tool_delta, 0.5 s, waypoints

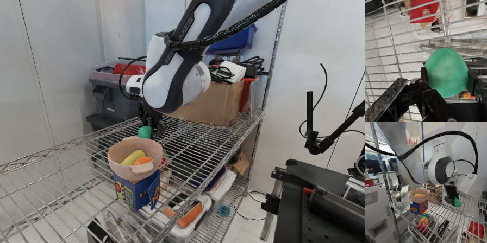R -111 281 592, -23 91 34, 65 40 -65, 52. Camera 345, 1 37 93, 100 -4 0

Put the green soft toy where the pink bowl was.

R498506515500500501460
